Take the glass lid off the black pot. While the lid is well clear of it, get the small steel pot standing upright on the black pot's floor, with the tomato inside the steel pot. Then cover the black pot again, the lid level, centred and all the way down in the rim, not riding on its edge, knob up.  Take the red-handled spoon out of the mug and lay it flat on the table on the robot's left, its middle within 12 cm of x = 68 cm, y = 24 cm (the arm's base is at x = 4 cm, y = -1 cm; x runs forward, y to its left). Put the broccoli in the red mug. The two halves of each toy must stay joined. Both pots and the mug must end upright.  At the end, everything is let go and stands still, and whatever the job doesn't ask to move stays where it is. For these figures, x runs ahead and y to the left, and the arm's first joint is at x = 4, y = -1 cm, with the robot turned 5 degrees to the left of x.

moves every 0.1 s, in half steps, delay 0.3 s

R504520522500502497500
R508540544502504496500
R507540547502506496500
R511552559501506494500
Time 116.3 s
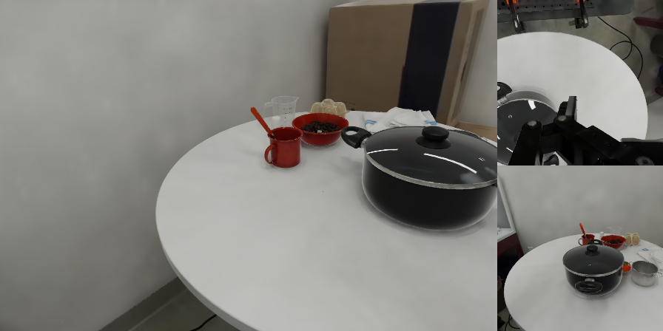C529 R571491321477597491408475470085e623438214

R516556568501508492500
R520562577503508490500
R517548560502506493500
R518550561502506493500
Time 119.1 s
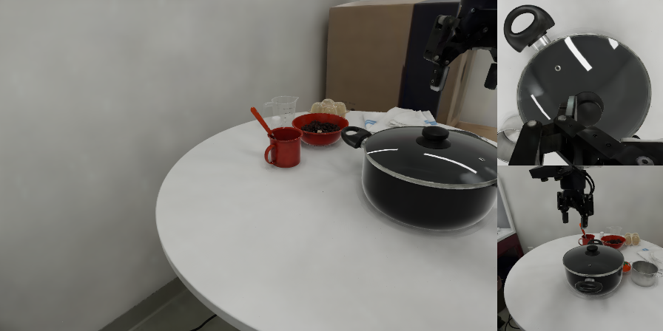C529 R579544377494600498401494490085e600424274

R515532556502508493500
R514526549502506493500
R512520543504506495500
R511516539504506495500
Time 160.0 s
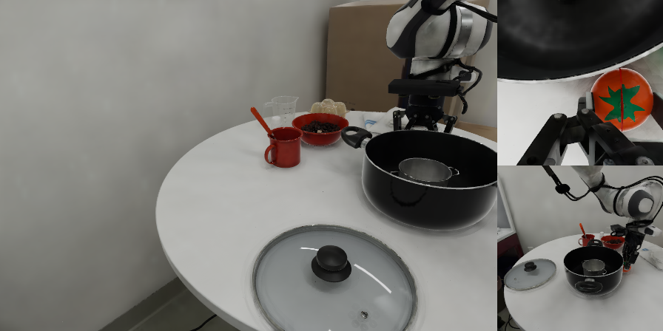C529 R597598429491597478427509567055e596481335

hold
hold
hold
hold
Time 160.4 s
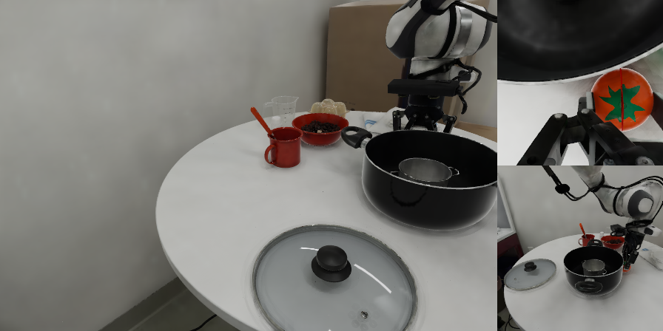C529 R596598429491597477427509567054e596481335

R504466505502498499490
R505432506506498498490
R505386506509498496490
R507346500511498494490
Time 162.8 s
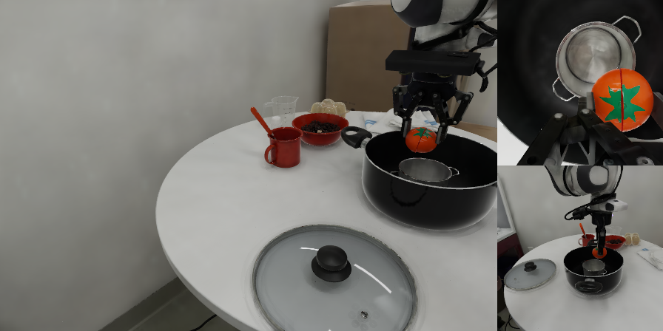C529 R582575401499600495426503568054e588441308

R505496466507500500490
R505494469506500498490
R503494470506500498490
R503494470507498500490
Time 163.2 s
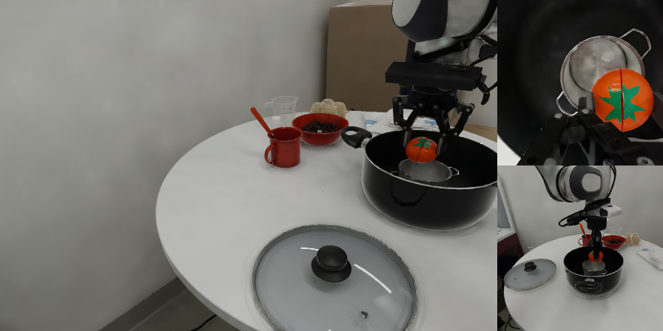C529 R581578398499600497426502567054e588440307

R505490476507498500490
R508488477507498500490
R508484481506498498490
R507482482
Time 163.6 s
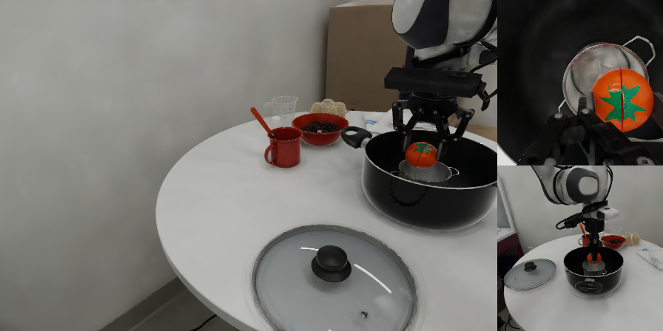C529 R581580396500600497426502568054e587440307

R507482482
R508482484
R508484484
R506490485
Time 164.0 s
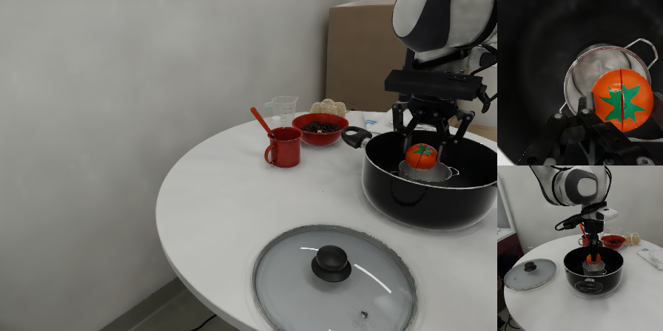C529 R581580396500600498426502567054e588440306

R504496489
R502500493
R500504500
R500504503
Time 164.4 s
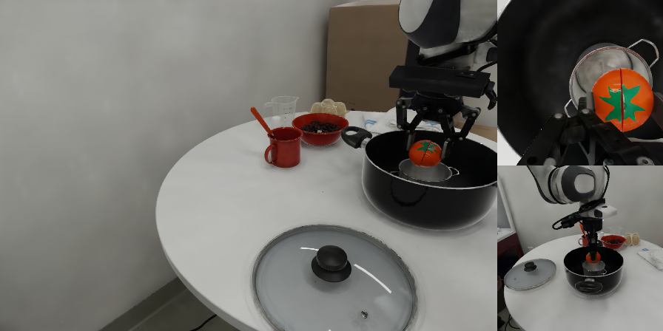C529 R582577394500600500426501567054e588438304

R499504506
R499504506
R499504506
R499504506
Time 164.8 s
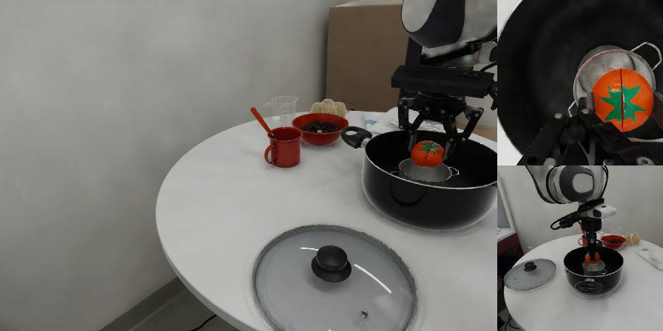C529 R582577393501600500426501567054e588438303

R499504506
R499504506
R501504504
R502526506
R504544505
R502546503
R502550503
R500544503
R496538505
R494526505
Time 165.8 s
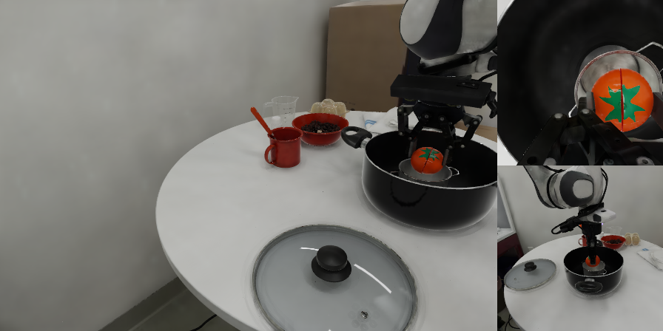C529 R583583393502600500426502567054e587439306

R494522505499502506490
R491520504500502507490
R491520504500502507490
R492522503499500506490
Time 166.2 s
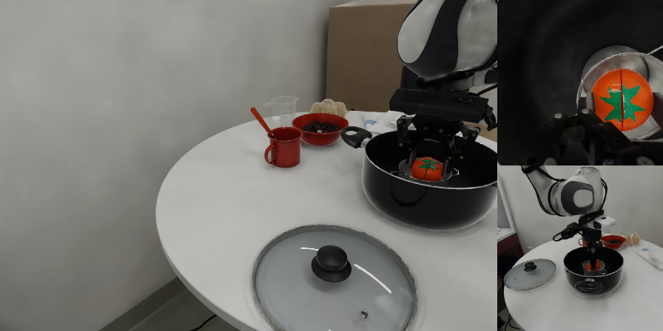C529 R583587393503600500426502567054e586442308

R492524503499500506490
R492522503499500506490
R492516503499500506490
R492510503499500506490
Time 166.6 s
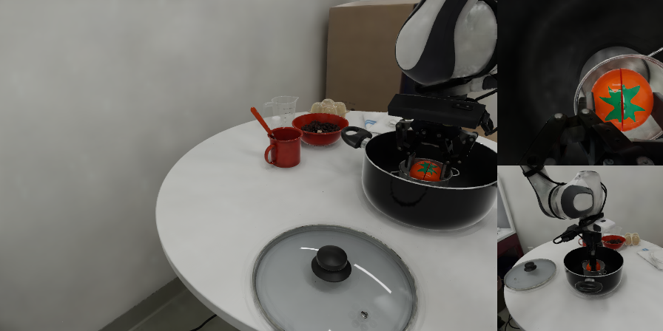C529 R583589393503600500426502567054e586443310

R492506503500500507490
R492504503500500507490
R494504502499500508514
R497504502499498506505
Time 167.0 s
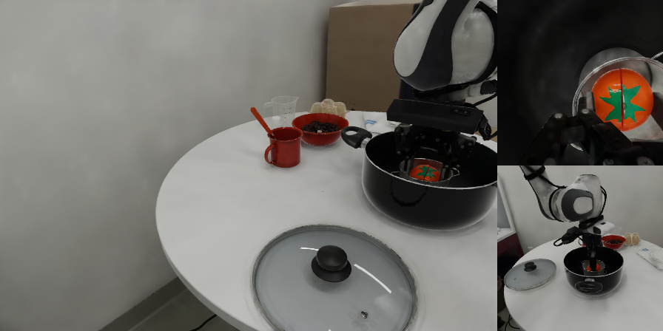C529 R583591393503600500426502567054e585444311

R500502503498498504505
hold
hold
hold
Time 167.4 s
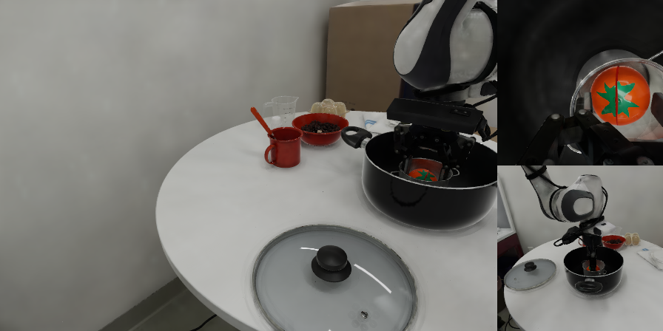C529 R582591393501600500426500568058e586444311

hold
R499500496
R499500496
R499500496
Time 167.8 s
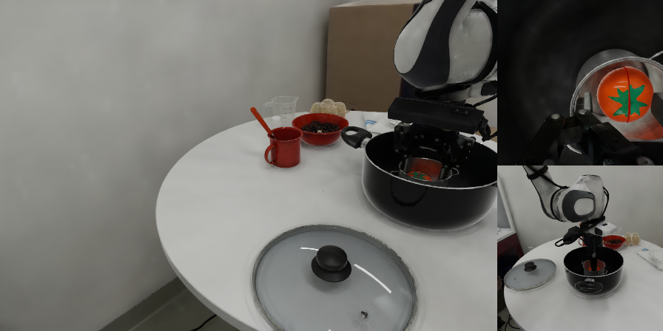C529 R582591394500600500426500567058e586444311

R499500496
hold
hold
hold
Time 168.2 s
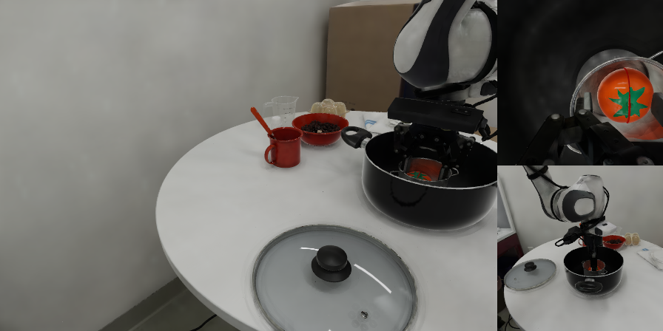C529 R582591394500600500426500567058e586444311

R500468497
R500436497
R488396487
R475360473502504499500
R458370454503504498500
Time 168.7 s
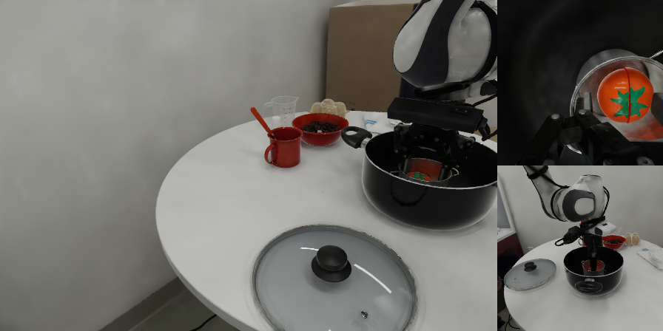C529 R582589394499600498426501567058e587442309

R447396432505506496500
R444428415502506496500
R465458426502506496500
R468474429502508496506
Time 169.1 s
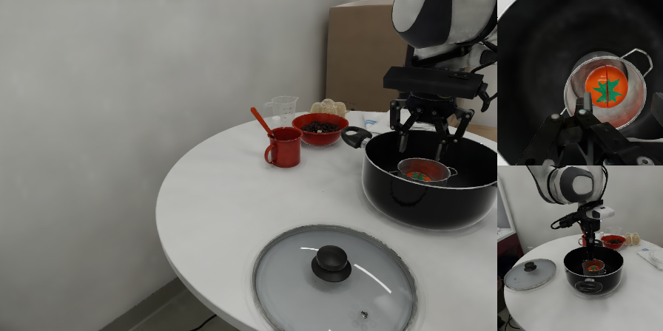C529 R575574392498600499426499567058e587437302

R463482430504508495506
R452484426504508495500
R462484441505506496500
R456486441506506498500
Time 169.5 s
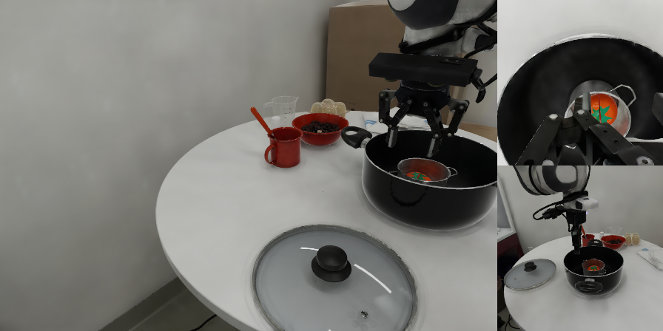C529 R567571383498600498427501568065e587432294

R455488439508506497500
R446492433508508497500
R457492445509506498500
R453492443509506498500
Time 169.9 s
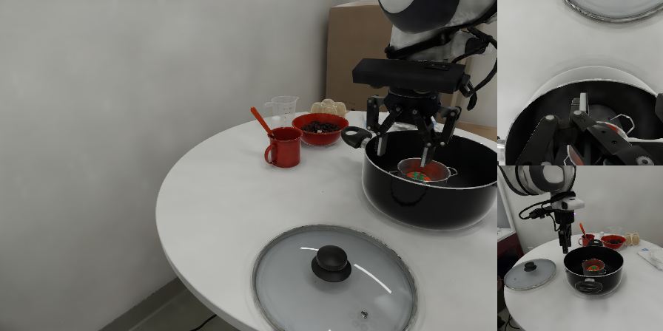C529 R558571373500600496428502569065e586430290

R452494441509506498500
R444494435507506500500
R456492448507506500500
R455496446508506501505
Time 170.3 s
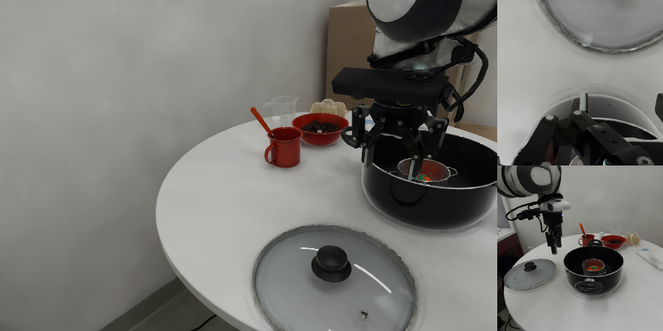C529 R549572365500600496429503570065e585429287

R454498445510506500505
R446502438510508500500
R457498449507506500500
R455504449507506500500
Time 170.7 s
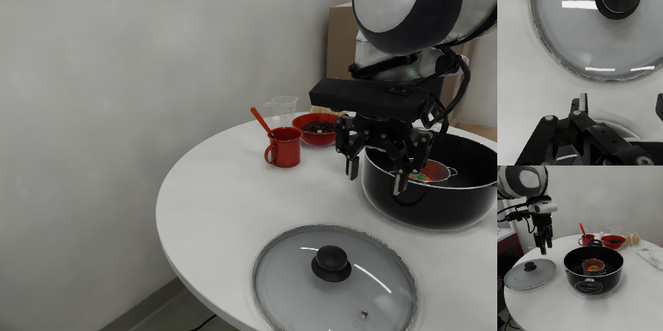C529 R542573358500600496429503571070e584429285

R455508449508506501500
R452514449508506501500
R458516454508506501500
R469524465507506500500
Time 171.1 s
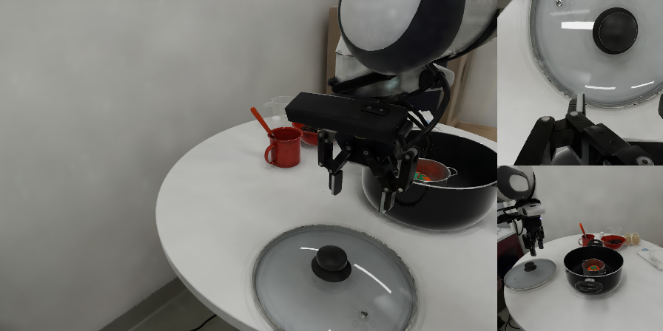C529 R534575350500600496430503572070e581429283

R479530478507506500500
R486532485507506500500
R488532491507504500500
R488528491507504500500
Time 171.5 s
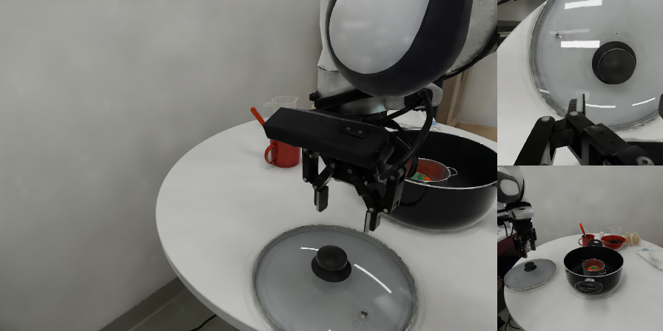C529 R527578343500600497431503573070e579429283

R490522493507504500500
R490518493507504500500
R488516494508504501500
R489516496508504501500
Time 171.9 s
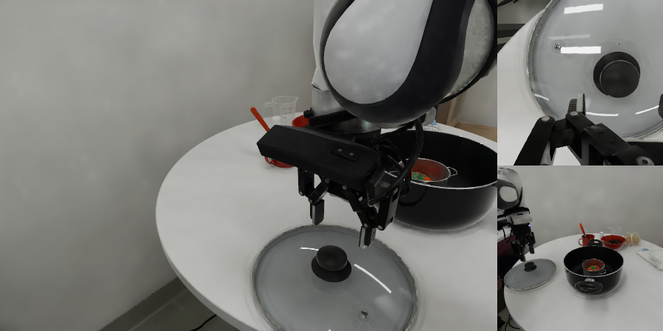C529 R526582342501600497432503573070e576431285

R490514497506504501500
R493510498506504501500
R496504501506504501500
R494500502507504502500
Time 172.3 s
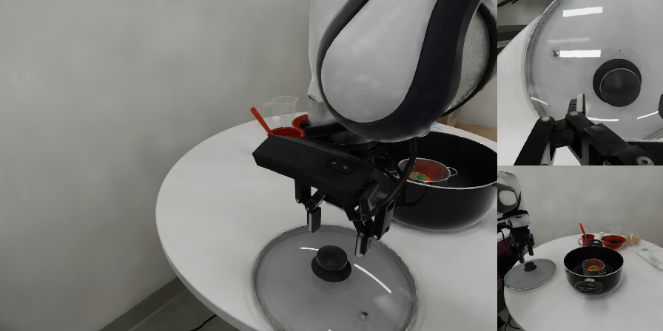C529 R525584341501600497432503573070e575432286

R495500504507502502500
R495500504507502502500
hold
hold
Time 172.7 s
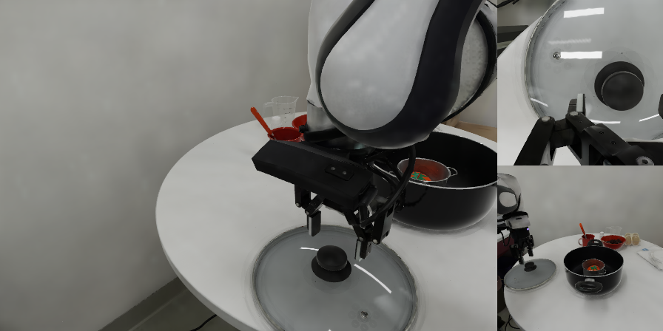C529 R524585341500600498432502574070e574432286

R502500496
hold
hold
hold
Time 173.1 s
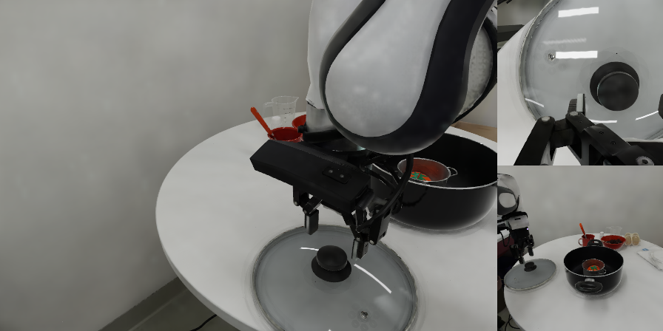C529 R524585341500600500433500574070e574432286

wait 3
R500508500
R500518500
R498526501
R498530501
R498532501
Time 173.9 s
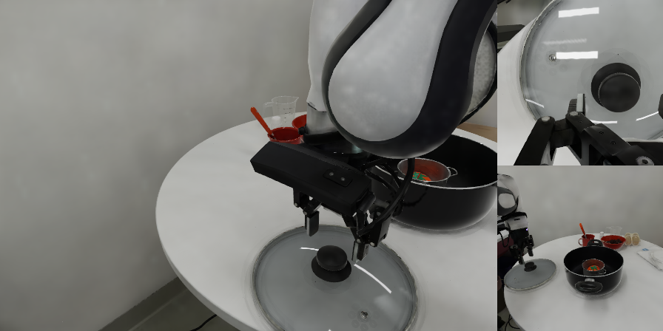C529 R524585341500600500433500574070e574432286

R497532502
R495532504
R495530504
R494524505
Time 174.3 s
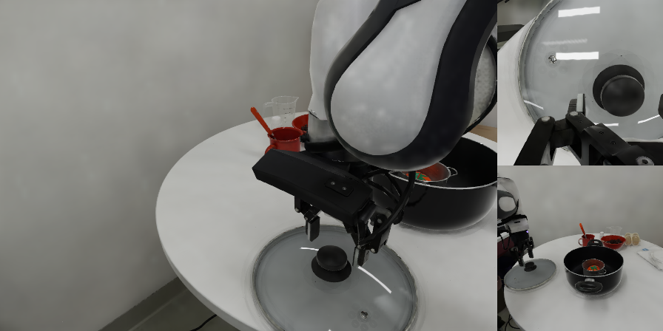C529 R525588340500600500433500574070e572433288

R494518505
R492514506
R490510507
R490510507
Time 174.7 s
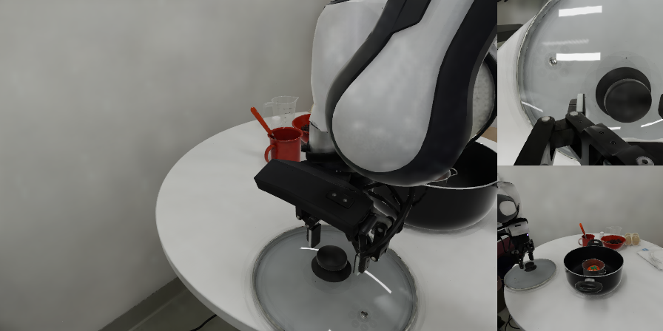C529 R525591340500600500433500574070e571435289

R490508507
R492508506
R495508504
R497506502
R499502498
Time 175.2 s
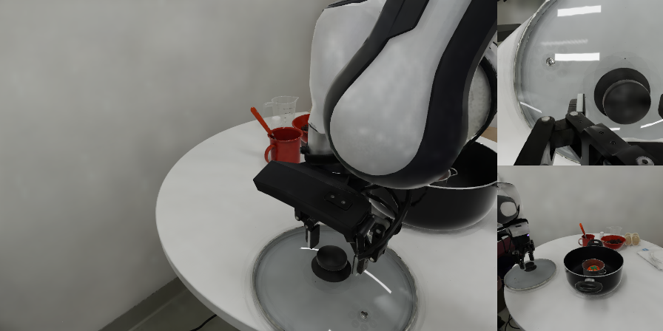C529 R524592341500600500433500574070e570435290

hold
hold
R500496497
R500496497
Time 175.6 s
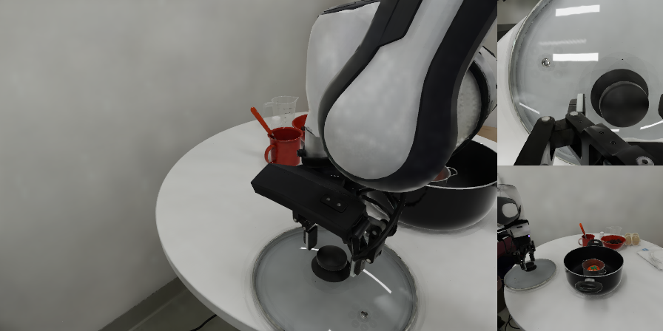C529 R524593341500600500432500574070e569436290

hold
hold
hold
hold
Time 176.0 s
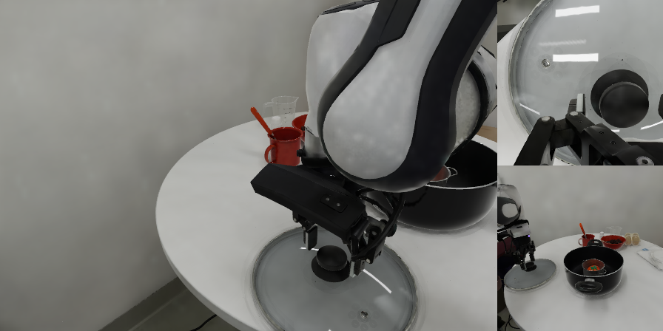C529 R524593341500600500433500574070e569436290

hold
R502496499500500500460
R502496499500500500460
R502496499500500500460
R502496499500500500460
R502496499500500500460
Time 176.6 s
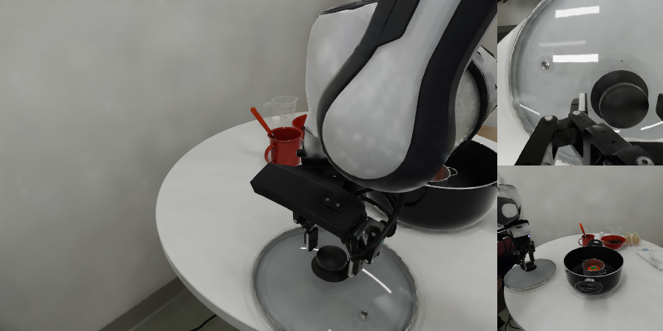C529 R524593341500600500433500574058e569436290

R502498499499500498460
R502498499499500498460
R502498499499500498460
hold
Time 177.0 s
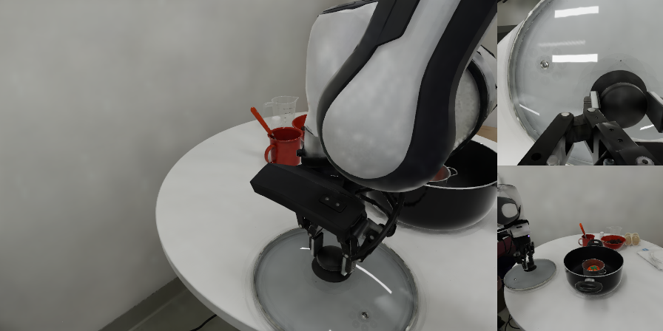C529 R524593341500600500433500574046e569436290

hold
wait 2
R501468502500502500490
R501436502500504500490
R499394506501510502490
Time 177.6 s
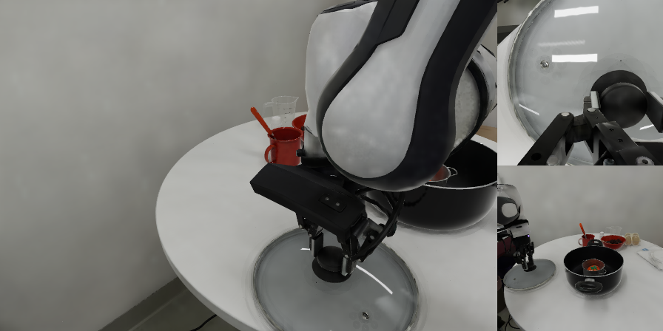C529 R524592341500600499433501574046e570435290

R498358507504516502490
R504338512505520504490
R514332515505522504490
R537364530505520504490
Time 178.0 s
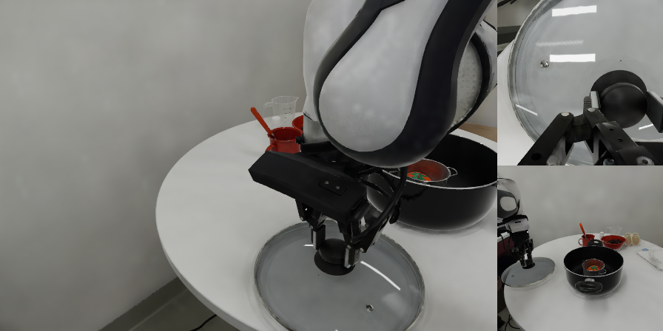C529 R524583341502600498434503575046e575432285

R555400544506520501490
R566432556506518501490
R576466566506518498490
R579484573506516498490
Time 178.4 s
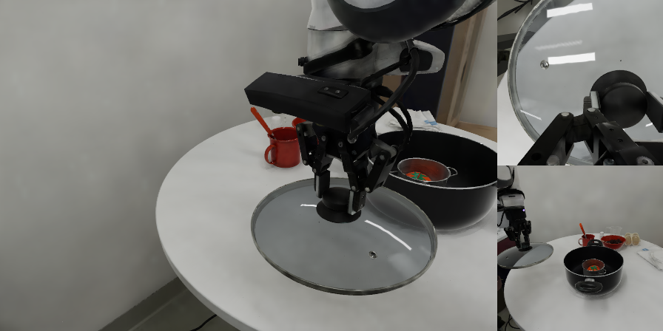C529 R527560344499600497442502581046e587425274

R581496579506514498490
R559498563506508498490
R557498567506506498490
R556498573506506498490
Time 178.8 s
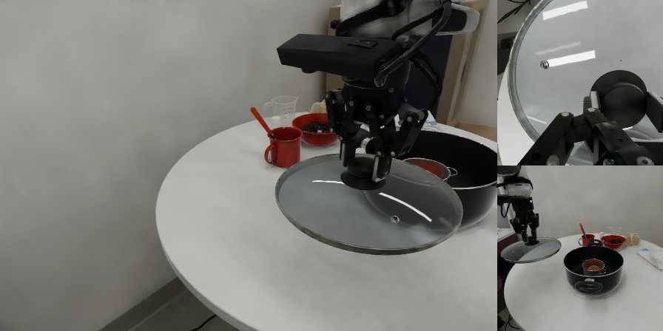C529 R538558351499600497449502586046e592424272

R566498583508508497490
R552500573506506495490
R556502578505508496490
R559504583505508496490
